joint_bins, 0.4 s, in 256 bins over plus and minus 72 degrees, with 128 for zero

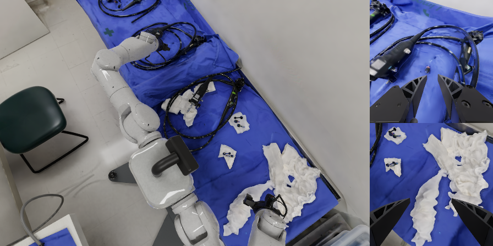R joints 105 -36 -130 -137 95 28 6, 288 -298 167, 34 22 -91, 53 -85 -1, 89. L joints 50 6 -15 -73 -113 21 6, 352 717 83, 50 33 -80, 56 -83 0, 34. Camera 0 -128 1301, 16 27 -95, 86 -51 0

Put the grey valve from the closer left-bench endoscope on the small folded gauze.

128 128 128 128 128 128 128 255 130 119 129 141 130 126 124 95
